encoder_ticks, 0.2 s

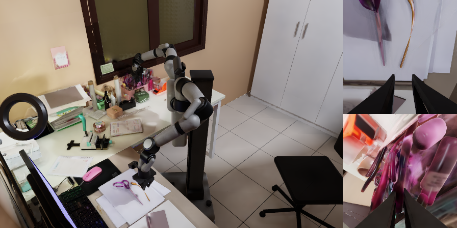R joints -66 87 -73 -76 -27 -12 -74, 311 -651 156, -27 -47 -84, 96 -7 -28, 10. L joints -93 102 -111 -109 20 30 -49, 224 462 91, 0 0 -100, -76 -66 0, 25. Torso joints 530. Base. Camera 124 1309 1111, -3 -82 -56, -100 4 0
1298,3036,1217,1187,1735,1913,1211,10,986,3213,782,810,2270,2386,1491,25,530,0,0,2048

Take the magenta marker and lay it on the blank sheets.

1274,3044,1224,1183,1735,1891,1184,6,986,3213,782,810,2270,2386,1491,26,530,0,0,2048
